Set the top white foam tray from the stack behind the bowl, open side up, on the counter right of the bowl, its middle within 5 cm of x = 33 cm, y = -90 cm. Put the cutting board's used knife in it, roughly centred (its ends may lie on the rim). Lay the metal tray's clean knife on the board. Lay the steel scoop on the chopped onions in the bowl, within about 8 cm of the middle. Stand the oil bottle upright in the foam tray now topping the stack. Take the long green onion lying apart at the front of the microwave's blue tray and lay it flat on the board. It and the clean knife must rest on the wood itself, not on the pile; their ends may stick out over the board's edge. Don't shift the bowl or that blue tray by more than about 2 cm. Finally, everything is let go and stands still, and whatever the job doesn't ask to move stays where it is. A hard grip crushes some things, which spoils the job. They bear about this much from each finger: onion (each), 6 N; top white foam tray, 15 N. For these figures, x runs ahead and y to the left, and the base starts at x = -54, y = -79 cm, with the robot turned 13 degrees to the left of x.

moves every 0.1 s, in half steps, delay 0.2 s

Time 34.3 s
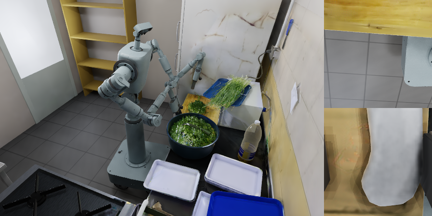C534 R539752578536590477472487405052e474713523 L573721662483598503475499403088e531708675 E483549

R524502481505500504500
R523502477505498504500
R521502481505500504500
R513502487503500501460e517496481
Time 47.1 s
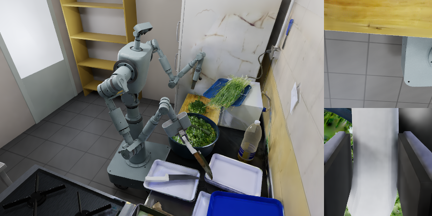C534 R537713473542591500415539465024e461717467 L573721662483598503475499403088e531708675 E483549

R549480618494472494490
R545482620495472496490
R541486620495472496490
R537488622492472495490
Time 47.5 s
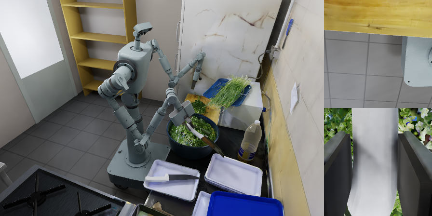C534 R548709498545589505425541448024e473715477 L573721662483598503475499403088e531708675 E483549

R534492624492474495490
R532494625494474497490
R527500624492472498490
R523502626492472498490
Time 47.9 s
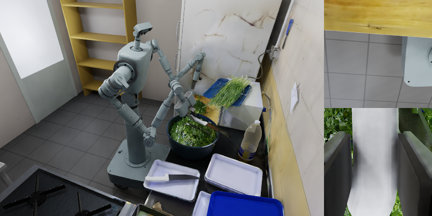C534 R555707523547588509438540433024e481712488 L573721662483598503475499403088e531708675 E483549

R517510627492474498490e514488571
R513516627492474498490e510488571
R503528626489476502490
R497538620488480503490
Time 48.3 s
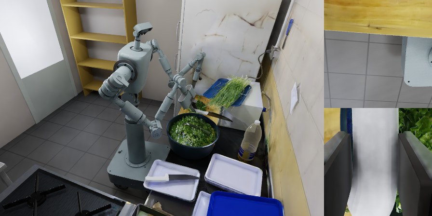C534 R560709549546588513453536420024e486708501 L573721662483598503475499403088e531708675 E483549

R482558606485486506490
R468576591483492510490
R456596563480500514490
R449608540481506516490
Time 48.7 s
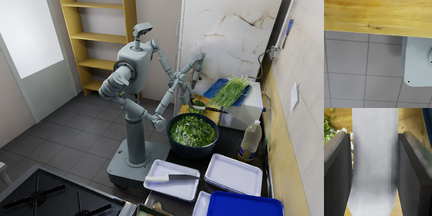C534 R559719573541591510463527411024e486706513 L573721662483598503475499403088e531708675 E483549

R458604520486506511490
R471594510491506508490
R486574504496504505490e487514487
R494558501e497510479
